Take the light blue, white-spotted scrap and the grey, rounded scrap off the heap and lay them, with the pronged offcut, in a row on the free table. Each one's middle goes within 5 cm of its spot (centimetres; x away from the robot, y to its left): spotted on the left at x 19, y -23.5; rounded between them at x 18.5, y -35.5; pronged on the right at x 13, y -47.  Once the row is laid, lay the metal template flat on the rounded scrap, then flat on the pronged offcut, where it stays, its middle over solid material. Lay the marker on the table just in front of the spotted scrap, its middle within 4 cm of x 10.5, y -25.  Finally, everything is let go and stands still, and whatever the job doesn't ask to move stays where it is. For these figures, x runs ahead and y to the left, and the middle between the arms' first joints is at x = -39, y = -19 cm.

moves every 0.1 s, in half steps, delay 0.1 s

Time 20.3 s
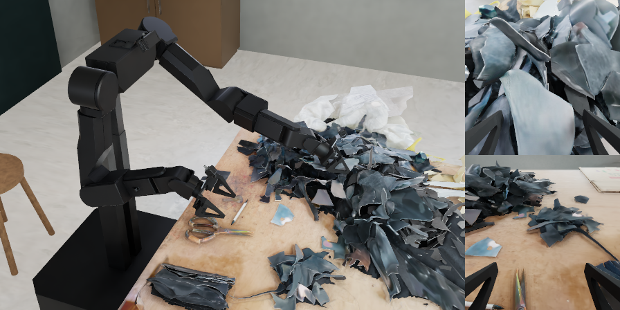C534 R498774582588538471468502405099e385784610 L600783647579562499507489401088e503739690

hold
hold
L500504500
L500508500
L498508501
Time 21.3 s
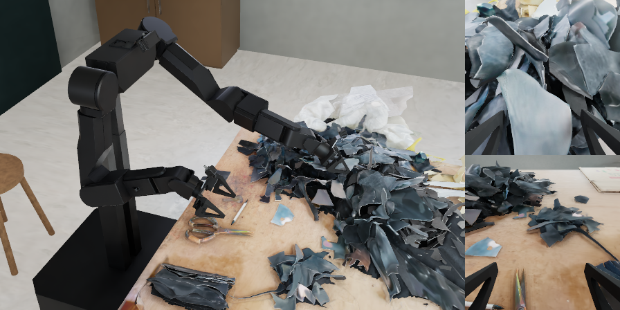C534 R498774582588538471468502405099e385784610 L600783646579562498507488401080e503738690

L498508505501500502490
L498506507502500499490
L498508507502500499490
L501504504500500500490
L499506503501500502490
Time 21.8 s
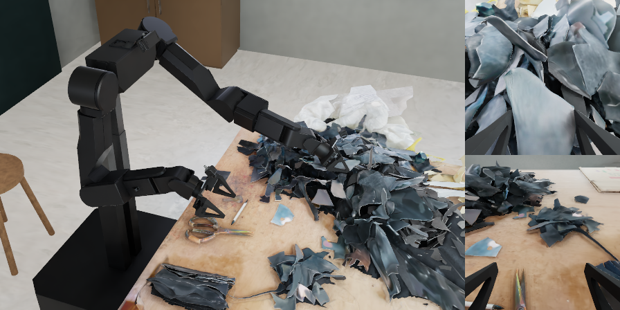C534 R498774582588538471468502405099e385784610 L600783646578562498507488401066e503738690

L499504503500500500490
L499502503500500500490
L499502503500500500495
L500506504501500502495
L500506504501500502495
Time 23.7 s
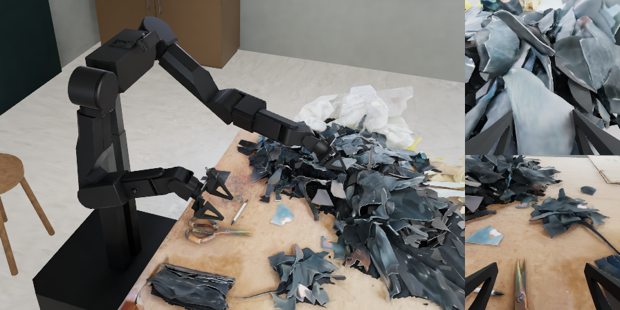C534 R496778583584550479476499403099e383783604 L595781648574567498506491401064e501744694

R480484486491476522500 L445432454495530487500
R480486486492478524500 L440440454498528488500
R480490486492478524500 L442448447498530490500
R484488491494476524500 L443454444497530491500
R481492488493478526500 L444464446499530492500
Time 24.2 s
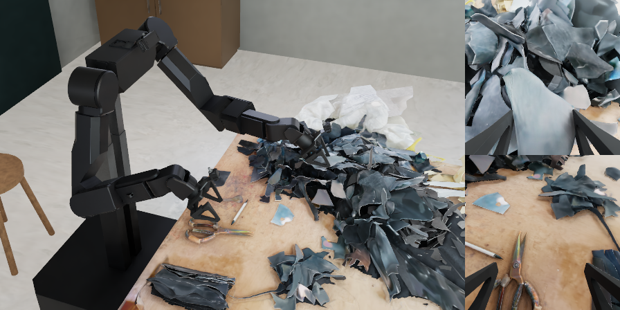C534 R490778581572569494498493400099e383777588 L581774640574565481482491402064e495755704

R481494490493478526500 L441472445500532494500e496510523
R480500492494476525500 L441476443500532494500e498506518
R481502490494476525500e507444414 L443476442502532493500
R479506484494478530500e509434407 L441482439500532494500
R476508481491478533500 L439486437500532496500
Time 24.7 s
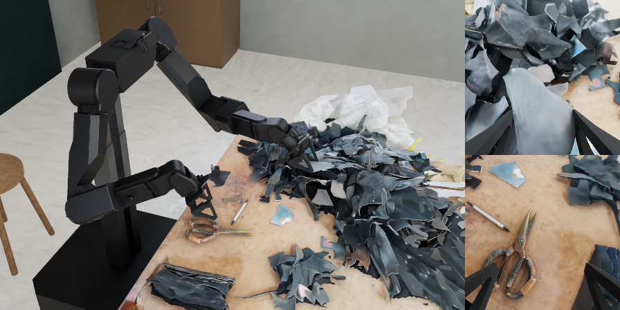C534 R484777581554584506523492403099e385767571 L567773629568564464458494410064e493758708

R480506486493478528500 L440492441499530496500
R482510492495478527500e519434431 L444494440499530496500
R477510485494480530500e519420423 L446502439500530496500
R473508474489478534500 L448506438500530496500
R481506483493480528500 L447514436499530498500
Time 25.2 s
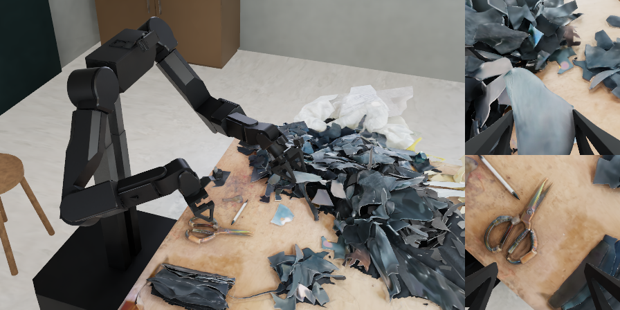C534 R478778580530595511543497410099e389751554 L555776617558564450437497423064e491760708

R484510491494482525500e529418445 L449520436502530499500
R486508484495492517500e516430456 L453526436502530499500
R495504481494498507500 L454534434502528499500
R499504492 L456534431502528499500
R499504498e505468483 L457534429503530501500
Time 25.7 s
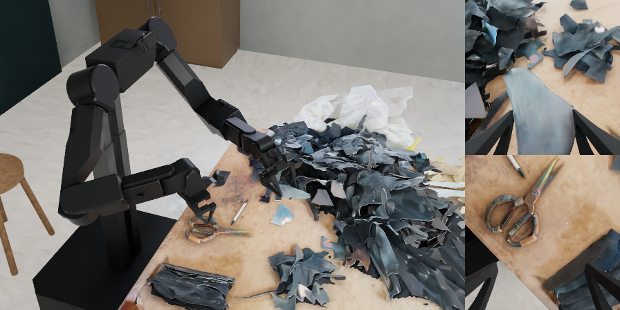C534 R476779579518598510551499414099e393739546 L545784607547564439421499439064e491760707

R500502496e507458478 L462532431502528499500
R495500487 L467528433501526497500
R498498494 L470518430501528497500
R501502504e507464485 L476512428500530496500
R504502505e510456481 L487514436500522496500
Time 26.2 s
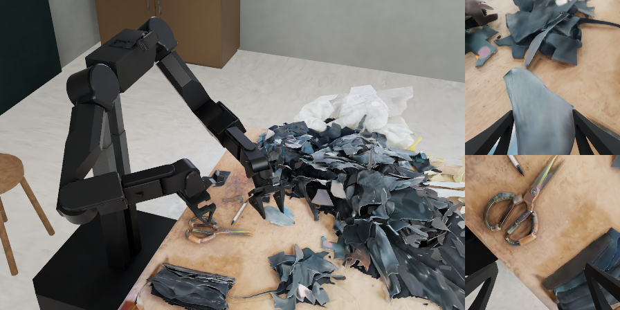C534 R477780580519597512551501414099e394734543 L533799593527566430407498463064e491758700

R493500494 L495518451502514495500
R497498497 L497514463501510497500
R501500504e506466487 L502504471500506496500
Re509460484 L510494475498502494500
R495500493 L509490473498502494500e516470473
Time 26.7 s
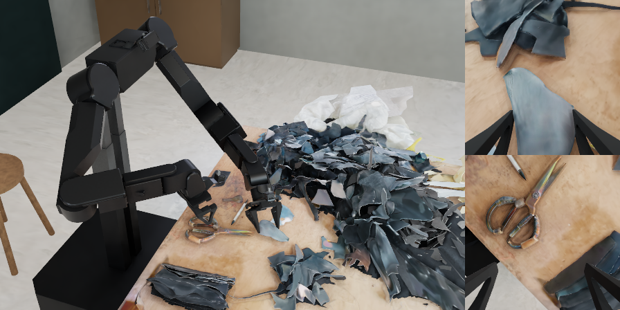C534 R476780579518598511551500414099e395729541 L530808590522567429405498468064e491756693

L507486472498504494500e515470471
R500500506 L509482473499506492500
R500500506e509470490 L512478474498502494500
Re509466488 L509480471498502494500
R496496495 L507482472498504494500
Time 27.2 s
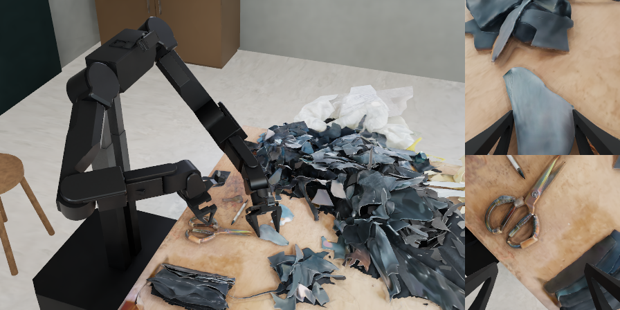C534 R476780579518598511551500414099e396725540 L530812590522567429405498468064e492754692

L508484476500504496500
L508484480
L506484481
L504484482
L504484482
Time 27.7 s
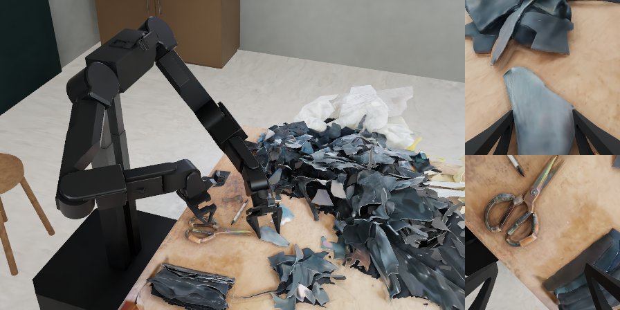C534 R476780578518598510551500414099e397723539 L531813589522566428405498468064e492753690

L504484482
L504484482
L504484482
L505484483
L504488482
L504490482
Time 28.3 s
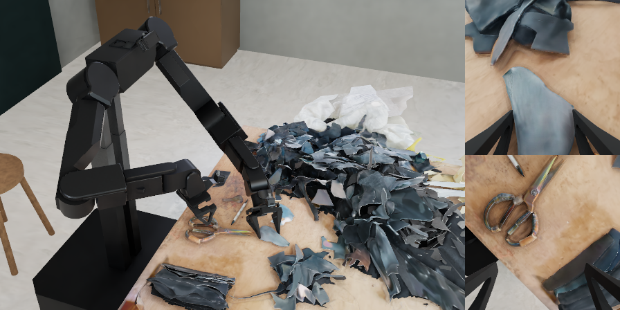C534 R476780578518598510551500414099e397722539 L531813589523566428405498468064e492753690

L505490483
L503490484
L503490486501502497518
L503490486501502497518
L503490486503502497513
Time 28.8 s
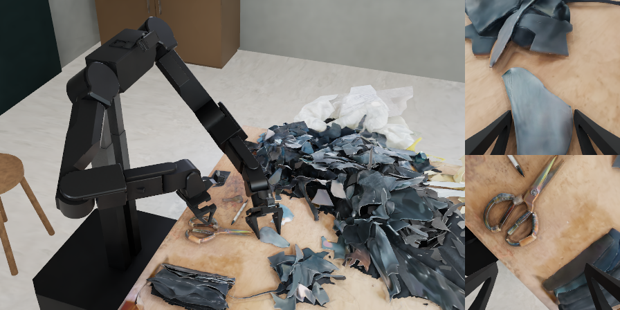C534 R476780578518598510551500414099e397722539 L530813588522565428405498469079e492753689

L507490489
L507490491
L507490491
L507490491
L508462497
L506432504
Re506480493 L513408517495498493500
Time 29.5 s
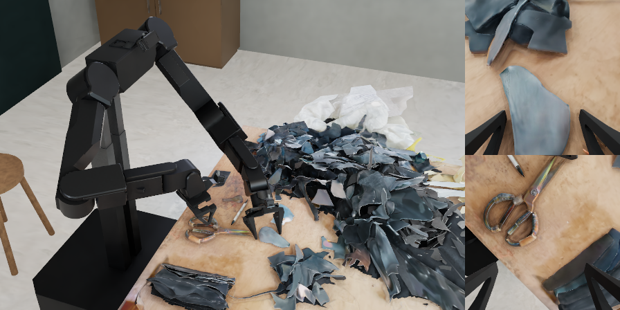C534 R476780578518598510551500414099e397722539 L531810590523570432405500468081e492754692

Re506478493 L506404523490494495500
R498500494 L492432507489498498500
R504506528500496500500 L491440512490496497500
R508512557499490503500 L501438527493490498500
R513516587501482502500 L504430541492488496500
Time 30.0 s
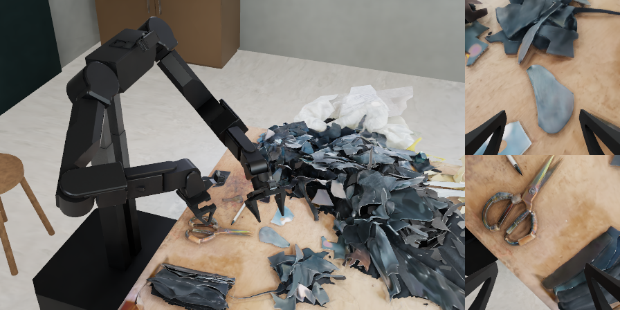C534 R476780579517598508551498414099e399720538 L532799597528568433408501462081e493757703

R513518600503480501500e567524514 L508432546492486496500
R510516590501480502500e567514514 L504430539490488495500
R511512581496480501500 L501428538492488495500
R514510584498482501494 L505430543493488494500
R512512590499480503494 L506430545492488495500
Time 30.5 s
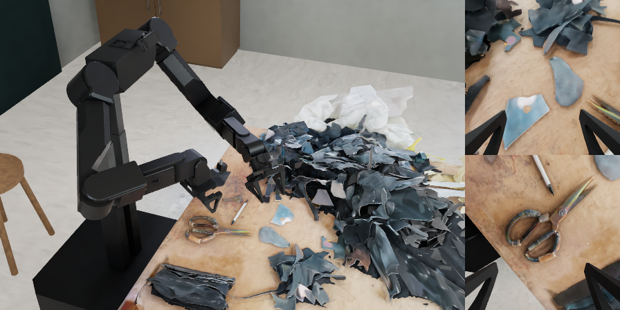C534 R478784600513599509563499422097e413727543 L535788613539568437415501448081e491761716

R512512585499482503495e580506526 L506434547492486496500
R514512584498482501500e584496527 L505438549494486496500
R512510579496480501500 L505442549493486494500
R509512584499480503500 L506444551492486495500
R509514584499482503500 L507450555493486494500
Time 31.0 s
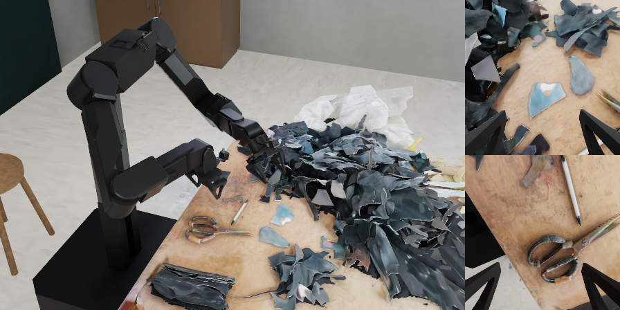C534 R480786619509599508573499432093e430731550 L537779628548566443424500436081e489763727

R514516578496484501500e589488544 L510452556493488494500
R515516575496484501494e594476547 L511456558493488494500
R514514567492482503494 L512460562493486494500
R515518571494486502495 L509464560493488492500
R512524572493484505500e580488562 L508468561493488492500
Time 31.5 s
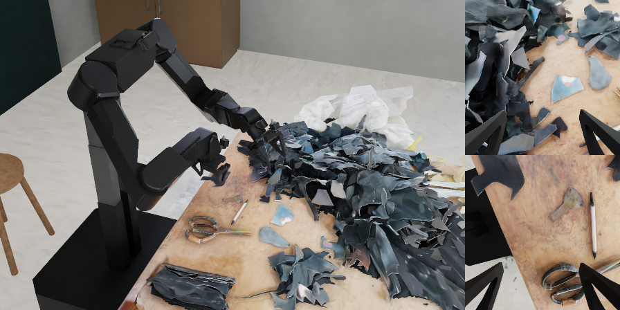C534 R482788636508599508581498441086e446731560 L539774643556564448432501427081e486764737

R514524572493484505500e584476565 L511472564495486493500
R519520563490484502500 L511474564495486493500
R522522565494484500500 L512474562493488492500
R516528567492484503500e568476575 L511476564493488492500
R519532563492486503494e568468580 L511478566495486493500
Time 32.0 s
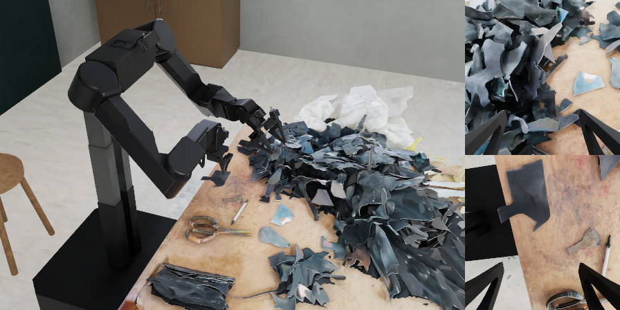C534 R483793656502600507589501454085e462731578 L542772662566561455442502418081e479764750

R526528559489486500494 L511476564495486493500
R525534557492490501495 L510476562493488494500e470502534
R521544556492488503500 L511478564493488494500e468502535
R520546554492488503500e544478584 L513480565493486494500
R519548553492490503500e541478587 L513480564495486493500
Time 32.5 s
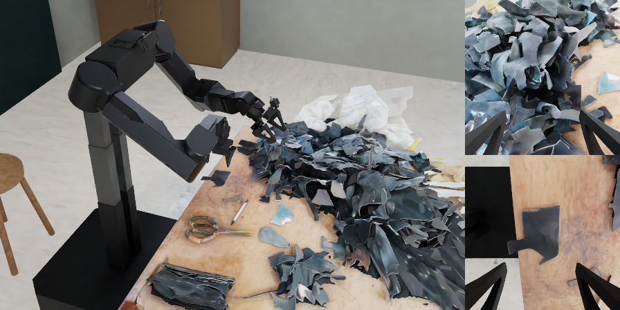C534 R486799673499600505594503465078e472729594 L545770680572558463453502412081e473763760

R523530521489492498500 L509478535495492493500
R525514499492500496500 L504482528496494495500
R517508483495502498500 L505482530494494496500
R513506483 L508482540496492495500
R513506483e514468508 L507482525498494494500
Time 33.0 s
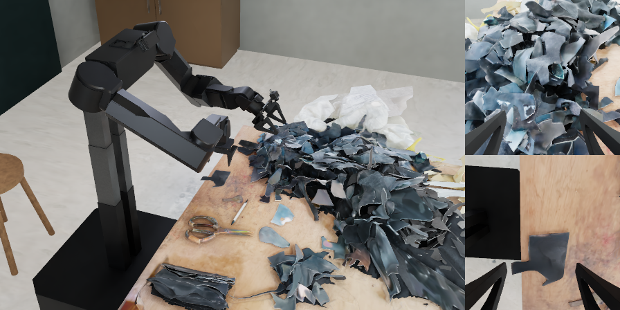C534 R488802678499600502595501470078e476728603 L546770690576556467460502408081e469762766

R512506485e515466507 L504482511496498495500
R513502484494500496500 L504482511494498496500
R503504501 L504484518497496497500
R498504505 L505484513
R497504503 L503484508496498495500
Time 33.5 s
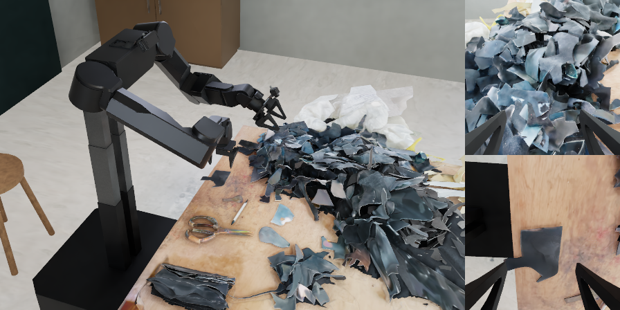C534 R490802675500600500595500469078e478724604 L547769696578555471464502407081e466761770

R498502505e508486510 L503486509496498495500
R497502503e509484512 L503486509497498497500
L505484509
R506494498 L503482503
R501498497 L501486497
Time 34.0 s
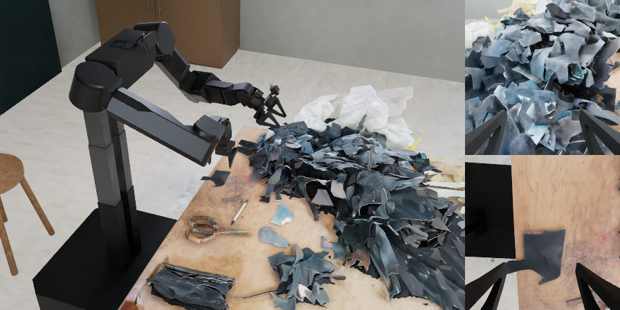C534 R489803676500600500595500470078e478723605 L548769699579554472465502406081e465760771

L502486493
L502486493
L502486493
L502486493
L502488493
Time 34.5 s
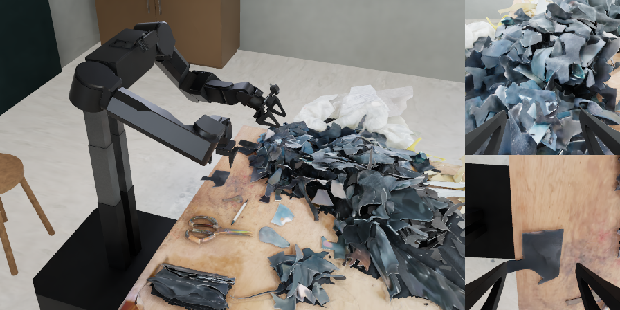C534 R489803676500600501595500469078e478722605 L548768699579554472465501406081e465760772

L502490493
L502492495
L502494495
L503494497
L501496497
hold
R502514506
R505530509
R503526508
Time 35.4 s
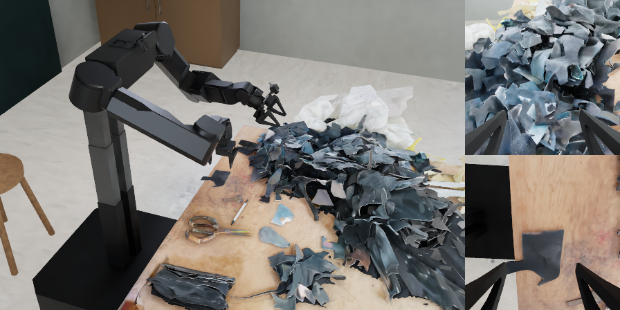C534 R490804676500600501595500469078e478722605 L548768699579554471465501406081e465760772

R500528511498502501494
R498528511500502500494
R500528511
R496526508
R500522506e491528505
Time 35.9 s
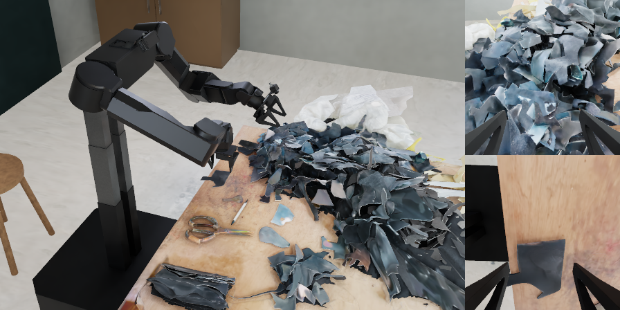C534 R490809677500600500594500467072e478726608 L548768699579554471465501406081e465760772

R498522507e489530504
R495522508
R501516504
R503512503
R500510504
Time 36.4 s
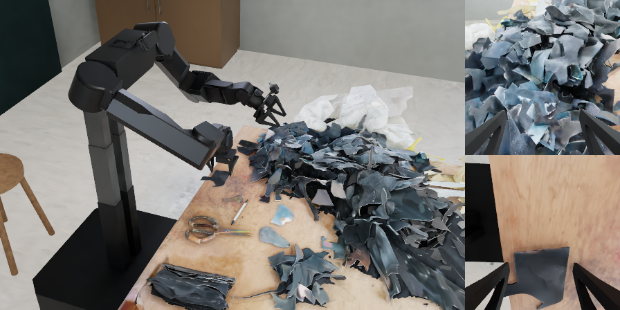C534 R490813677500600500595500468072e477729608 L548768699579554471465501406081e465760772

R498508505
R500506504
R500506506
R498504505
R498502505
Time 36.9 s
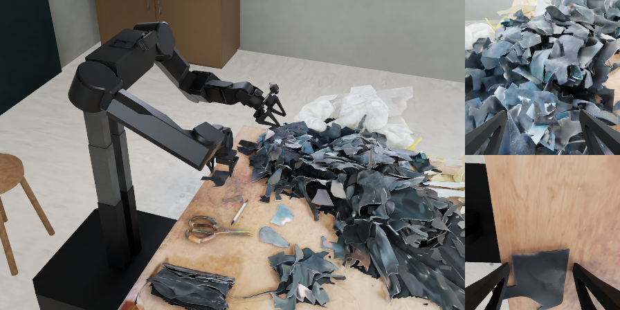C534 R490814677500600500595500468072e477729608 L548768699579554471465501406081e465760772

R498502505
R498502505
R498502505
R498502505500500500495
R498502505500500500495
R498502505500500500492
R501502502500500500492
R500502500500500500492
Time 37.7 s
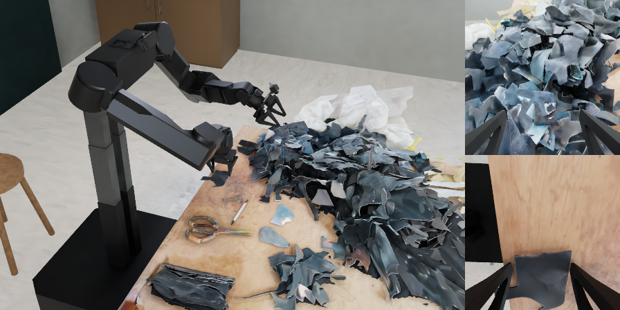C534 R490814678500600500595500468063e477730609 L548768699579554471465501406081e465760772

R502502499500500500492
R502502499500500500495
R502502499500500500495
R502502499500500500506
hold
